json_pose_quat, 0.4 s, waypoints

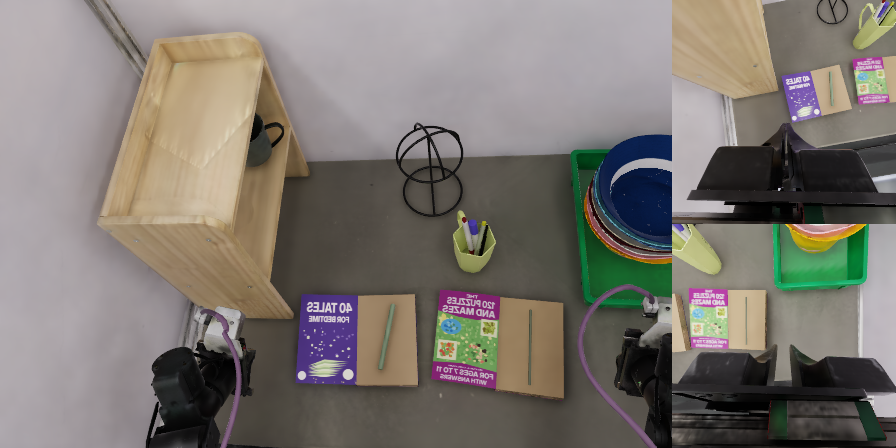R 242 -323 199, 70 -3 -71, -9 -100 -4, 19. L 207 310 278, 80 -13 -58, -16 -99 0, 0. Camera 2 -14 1154, 45 19 -87, 9 -98 -17
{"right": {"position": [0.242, -0.323, 0.199], "rotation": [0.002, -0.925, 0.049, -0.378], "gripper": 0.019}, "left": {"position": [0.207, 0.310, 0.278], "rotation": [0.038, 0.886, -0.072, 0.456], "gripper": 0.000}}

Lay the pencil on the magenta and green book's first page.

{"right": {"position": [0.221, -0.354, 0.214], "rotation": [-0.044, -0.886, 0.075, -0.455], "gripper": 0.020}}
